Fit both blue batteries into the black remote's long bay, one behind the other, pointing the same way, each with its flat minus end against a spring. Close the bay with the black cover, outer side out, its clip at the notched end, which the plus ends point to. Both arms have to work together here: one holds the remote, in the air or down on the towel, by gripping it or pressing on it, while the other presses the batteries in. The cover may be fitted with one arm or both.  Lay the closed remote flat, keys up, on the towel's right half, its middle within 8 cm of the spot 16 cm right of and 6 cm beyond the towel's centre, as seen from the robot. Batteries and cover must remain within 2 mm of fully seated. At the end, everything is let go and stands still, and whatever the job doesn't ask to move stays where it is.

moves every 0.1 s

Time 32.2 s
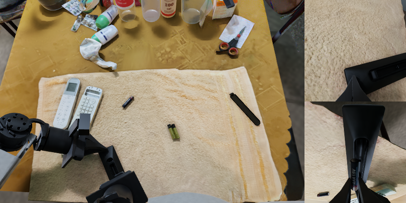C569 R472633249484594531411500454010e589583225 L461641269577563490514468406000e385586174

R497512495 L501511497
R497506498e497507492 L501511497
R497501499e497506493 L501511497
R498500497 L501511497
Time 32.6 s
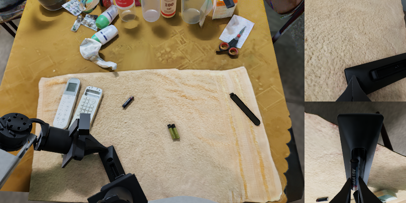C569 R472637248485594531411500455010e589585222 L461641269577563490514468406000e385586174

R498500498 L501511497
L501511497
L501511497
L501511497
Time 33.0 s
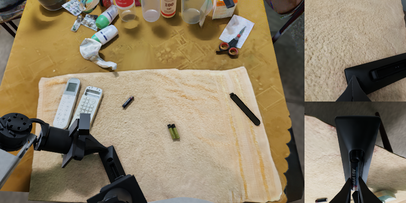C569 R472637247485594530411500455010e588586222 L461641269577563490514468406000e385586174

L501511497
L501511497
L501511497
R499503500 L501511497
R498505501 L501511497
R499508500 L501511497
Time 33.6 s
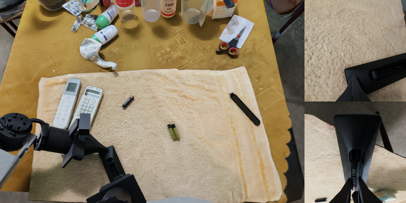C569 R471637248485594531411500455010e588586222 L461641269577563490514468406000e385586174

R500509500 L501511497
R502508499 L501511497
R502507498e502507490 L501511497
R502506498500500500514e501507490 L501511497
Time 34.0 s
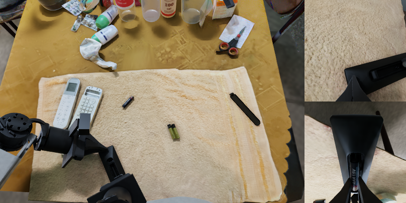C569 R471639248484594531411500454011e588586221 L461641269577563490514468406000e385586174

R502506496499500500509 L501511497
R502503499499500500505 L501511497
R502501501 L501511497
R502501501 L501511497
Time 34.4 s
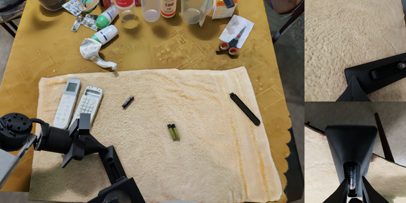C569 R471641246484594530411500454019e587588219 L461641269577563490514468406000e385586174

L501511497
R500495503494500496500 L501511497
R499490504488500493500 L501511497
R497486507487500491495 L501511497
R492484506487500493495 L500511497
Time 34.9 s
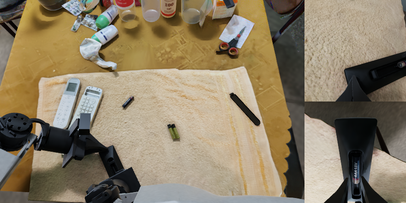C569 R472638248493599514411500455015e583586223 L461641269577563490514468406000e385586174

R492489502488499494495e481482529 L500511496
R495494501489499494495e485477532 L501511497
R499499504494500495495 L500511496
R498503507497501497500 L500511496
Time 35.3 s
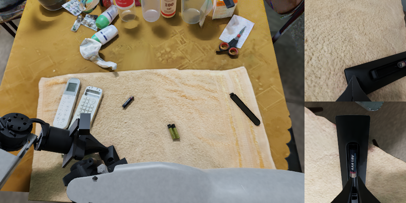C569 R471636249499600501411500454007e579580232 L461641269577563490514468406000e385586174

R499504502e497491511 L500511496
R499504495e499492509 L500511496
R499500498 L501511497
R497495504 L500511497
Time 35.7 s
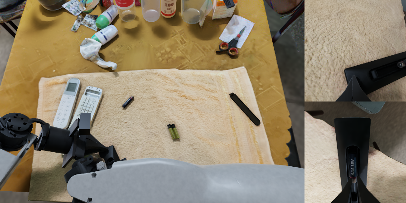C569 R471638248501600499411500454007e578579234 L461641269577563490514468406000e385586174

R498497501 L500511496
R498499499 L501511496
L500511497
L500511497
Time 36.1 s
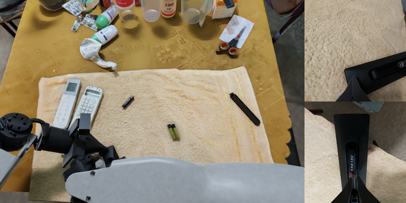C569 R471637248500600499411500455007e578578234 L461641269577563490514468406000e385586174

L500511496
L500511496
L500511496
R501504501500500500495 L500511497
R502507502500500500495 L501511496
R503509501 L500511496
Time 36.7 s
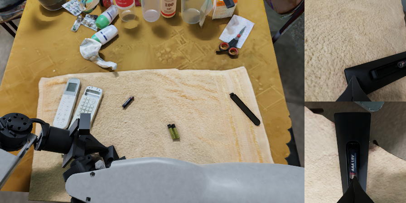C569 R471638249500600500411500455000e578578235 L461641269577563490514468406000e385586174

R505511500e504496504 L500511497
R506511498e505496503 L500511497
R506510497 L500511496
R509509495 L500511496
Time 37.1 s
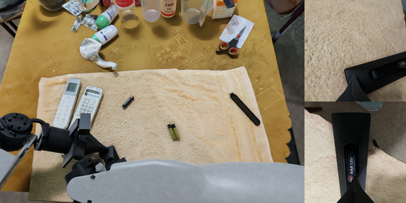C569 R470639248499600501411500453000e578577235 L461641269577563490514468406000e385586174

R511510491 L500511496
R514511488 L500511497
R514511487 L500511496
R514511486 L501511496
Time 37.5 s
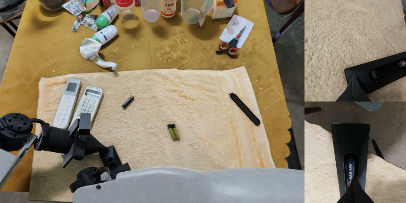C569 R472640245498600501411499454000e580578234 L461641269577563490514468406000e385586174

R514511488 L500511496
R511508494 L500510497
R509507497e506505492 L500511496
R507501499e504504495 L500511496
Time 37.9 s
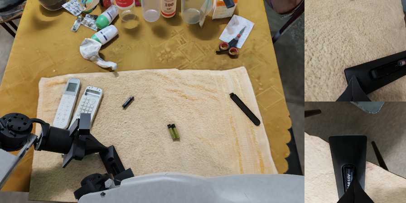C569 R473641243498600501411499454000e582579232 L461641269577563490514468406000e385586174

R505496500 L500511496
R502491503 L500511496
R498487508 L500511496
R494483510 L500511496
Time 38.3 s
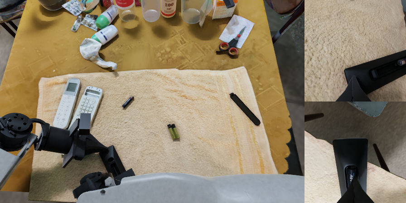C569 R474639243501600499411500455000e581579233 L461641269577563490514468406000e385586174

R493481514 L500511496
R493487508e496489512 L500511497
R497495503e499492509 L500511496
L500511496
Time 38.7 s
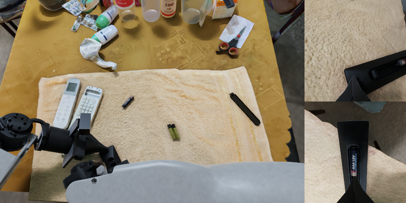C569 R473634247501600501411501454000e580576237 L461641269577563490514468406000e385586174

L500511496
L500511496
L500511497
L500511496
L500511496
R498501503501497501507 L500512497
R496502505503495502507 L500513497
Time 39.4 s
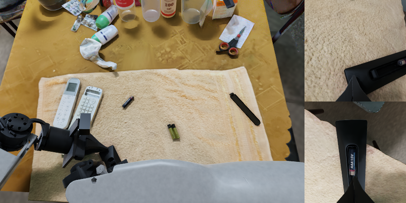C569 R472634247499600501412500453001e580575237 L461641269577563490514468406000e385586174

R497505504501496500507 L500513496
R500508502499498499505 L500513496
R500506501 L500513497499499503500
Re498496504 L500513497499499503500
